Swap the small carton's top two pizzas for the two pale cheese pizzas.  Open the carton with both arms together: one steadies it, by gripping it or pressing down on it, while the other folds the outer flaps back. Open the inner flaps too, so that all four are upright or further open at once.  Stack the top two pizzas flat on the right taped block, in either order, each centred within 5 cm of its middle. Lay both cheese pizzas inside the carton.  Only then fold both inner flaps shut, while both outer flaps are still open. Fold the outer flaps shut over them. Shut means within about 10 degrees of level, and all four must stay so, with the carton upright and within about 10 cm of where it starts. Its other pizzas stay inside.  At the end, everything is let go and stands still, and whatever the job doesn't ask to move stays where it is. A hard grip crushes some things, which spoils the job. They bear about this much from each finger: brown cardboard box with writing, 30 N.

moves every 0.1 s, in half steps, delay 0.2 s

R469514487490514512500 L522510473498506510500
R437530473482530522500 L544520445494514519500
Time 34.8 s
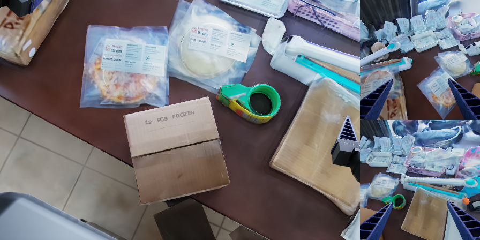C579 R582667282513559580598501483104e566667184 L441669350555559559575496434103e373668275

R403538463474538529500e529466528 L568524417494522528500
R387546456469546536500e543444541 L579530403494524532500e506442562
R378552449465550537500 L585532397493528535500e520430577
R372556445464554540500 L581536397491528536500
R370560437461558542500e545392572 L582532399493526535500
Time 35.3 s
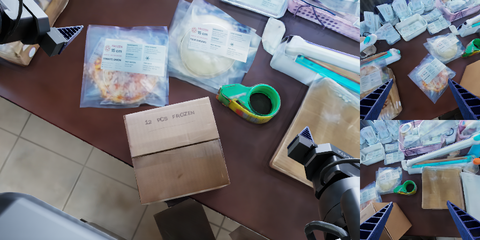C579 R563676274519577561585519450104e571660191 L455676332549574547565506424103e377661285

R366564433457562544500e524414584 L585530397493528535500e618452580
R364566429455564545500e503452588 L585530397492528533500e623424573
R363564432455562545500e486492579 L580532400493526535500
R392548449464548536500e484508553 L579532403493526535500
R428532467478530524500 L578530405493526535500e655440510
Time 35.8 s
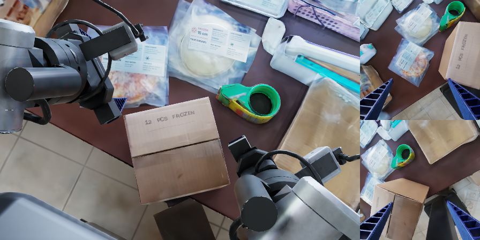C579 R533689261508596528542522412104e577645205 L476685305532590530542515411103e402647304

R469514487492514511500 L558524429495520527500e618452495
R490506494e511472499 L543516452498514519500
Re513468498 L522508476498506510500
L508502494
hold
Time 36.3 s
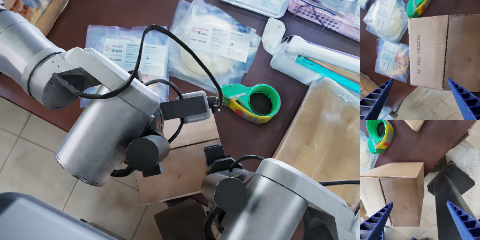C579 R520695255497599514521515403104e575645211 L491691286514597520522517404103e432637306

hold
hold
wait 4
R502520499 L501518497
R503540496 L503536496
R503548492e508494480 L500540496e495492503
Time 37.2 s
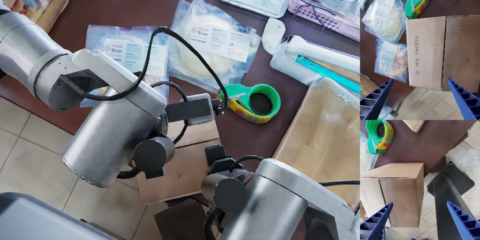C579 R520695255497599515522515404104e576643211 L492692286513597520522517404103e433636305

R502546495e509486482 L501534497e494478505
R504534496 L499524507
R502524495 L498522505
R503516492 L499512503e496474504
R502512490e507480492 L498504501e498460505
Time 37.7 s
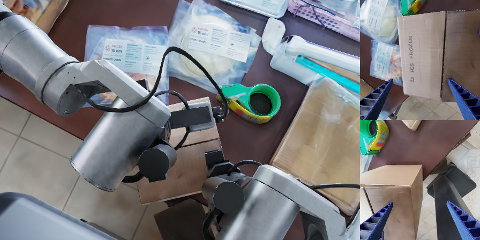C579 R520705254497599515522515404104e577643207 L493700285513597520521517404103e433635305

R502506495e507480496 L499498507
R503502496 L497500504
R503502496
R503502496
R501502497
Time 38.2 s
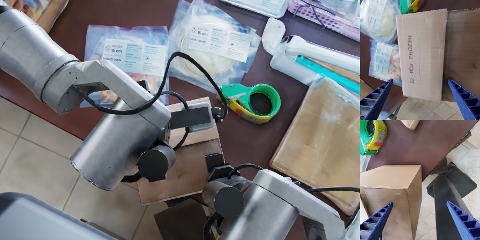C579 R520707253497599515522515404104e578642205 L492701285513597520521517404103e433631306

R501502497
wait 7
R502504495 L501502506
R502506495 L499504512
R502504495 L497504517
R502504495 L495502518e489472505
R502504495 L496490515e491462504
R502504495e503486501 L496474515
R502504495e505484502 L498464519
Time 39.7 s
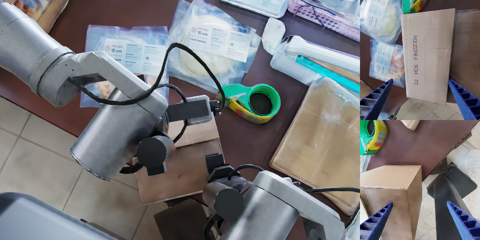C579 R520707253497599515522516404104e578641205 L492701288514597519522516404103e430629307

R502504495 L496458524499502498500
R502504495 L492460546492500497500
R502504495 L486464563483498497500e440476510
R502504495 L484480580475496495500e432490507
R502504495 L484492593472498494500
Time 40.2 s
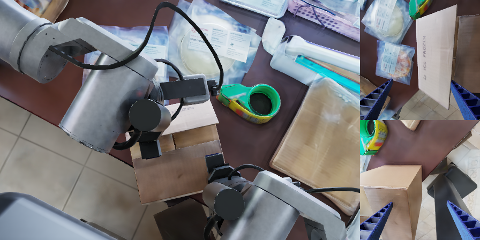C579 R520707253497599515522516404104e578640205 L490692294515598514520511403104e424623308

R502504495 L478518596470496495500
R502504495 L480534590470494493500
R502504495 L482544567479494495500
R502504495 L488542548490496498500
R500482496 L496524520
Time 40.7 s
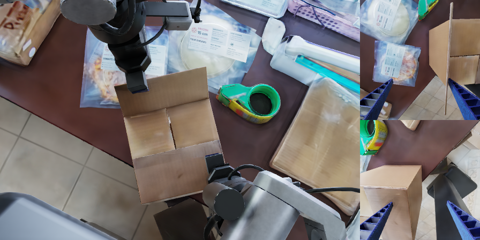C579 R520707253497599515522516404104e578639205 L486695316520597490520486403104e412625309

R501460497e504466513 L500510504
R501466511e504472512
R500486513
R496496506
R498496505
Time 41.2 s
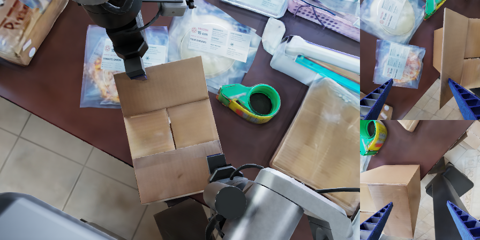C579 R521702252497599513522514403104e579636207 L485699321521597488521483404104e412628309

R498498505
R498498505
R498498505
R499498503
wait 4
R474492515488500499500 L502494477
R448484530476502501500 L502488454
R421476548467500501500 L497500426504500500500
R411472555462500499500e408476653 L490514409507500501500
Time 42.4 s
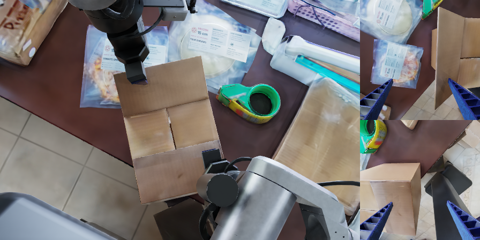C579 R517701254497600508521509403104e576636214 L485698317520597487521483404104e412628309

R427476547470500499500e422460613 L491532428
R454484538479502497500 L497538463
R479494517488502499500 L498536487
R496500504e496468509 L497528495
Re505460502 L496520500
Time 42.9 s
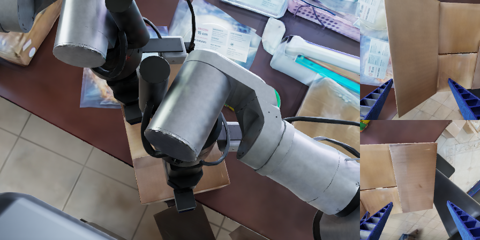C579 R500695265497599483522484404104e559633242 L485704302520597490521486403104e409630309

R504500500 L493514499e492516497
L494506501e492514497
L496504500
L496504500
L496504500
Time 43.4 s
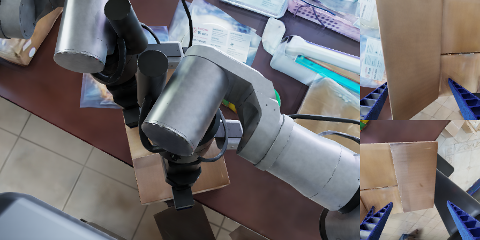C579 R500695265497598482521483404104e559629243 L484707302521597490521486403104e408633308

L496504500
L496504500
L496502500
L496502500
L496504500
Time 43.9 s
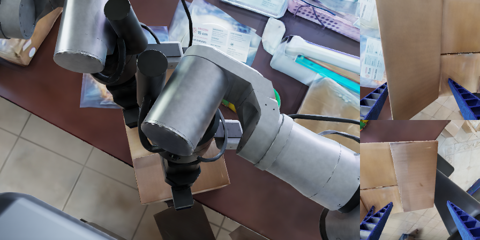C579 R499695265497598482521483404104e559629243 L484707302521597490521486403104e408633308

L496504500
L497502499
L497502499
L496502500
R499518498 L496504500
R499538498500498500500 L494506501
R499538494 L494506501
R499528494e499494503 L494506501
R498522496e499488503 L494506501
R503518496 L494506501
R501510497 L494506501
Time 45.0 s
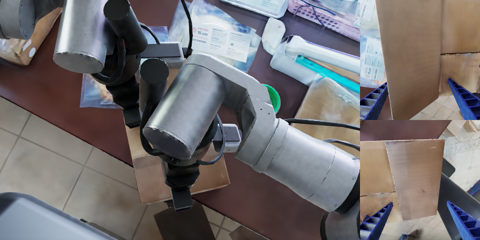C579 R499702264496598482521483404104e559630243 L484707302521597490521486403104e408633308

R499504498 L494506501
R500504491 L494506501
R504504485 L494506501
R504502480 L494506501
R505502478 L494506501
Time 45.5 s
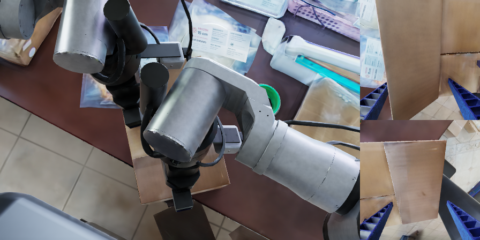C579 R499704264497598483521484404104e559630242 L484707302521597490521486403104e408633308

R503494483 L494506501
R500486491e501480502 L494506501
R500476491e501474502 L494506501
R502474490 L494506501
R505466482 L494506501
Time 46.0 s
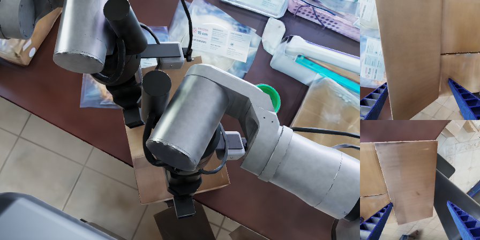C579 R500702262496598483521484404104e561627241 L484707302521597490521486403104e408633308

R505458475 L494506501
R509458455 L494506501
R514460442497496499500 L494506501
R517468427 L494506501
R520476414499498498500e534468452 L494506501
